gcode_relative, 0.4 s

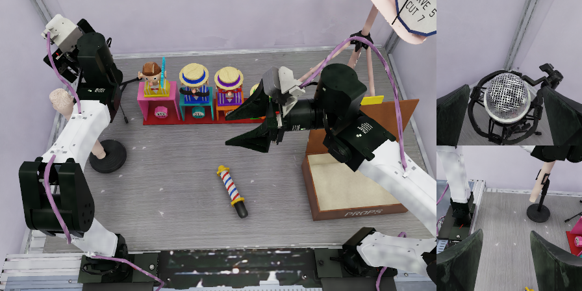R 185 2 393, -3 100 -1, 100 3 7, 52. L 473 398 333, 68 73 -1, 71 -66 24, 79. Camera -167 13 957, 49 3 -87, -2 -100 -4

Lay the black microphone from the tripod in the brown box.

T1 G91 G1 X0.0 Y0.0 Z0.0 A0.0 B0.0 C0.0 S52.4
T2 G91 G1 X0.3 Y0.6 Z0.3 A0.0 B0.0 C0.0 S79.8
